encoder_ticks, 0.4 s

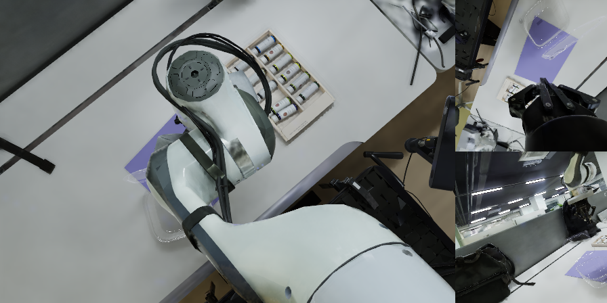R joints -24 1 17 -136 1 135 52, 489 -64 247, -2 0 -100, 87 49 -2, 0. Camera 361 1 1001, 9 -8 -99, -66 -75 0
1770,2056,2240,502,2054,3588,2638,0

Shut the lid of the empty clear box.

1824,2100,2278,569,2034,3579,3077,0
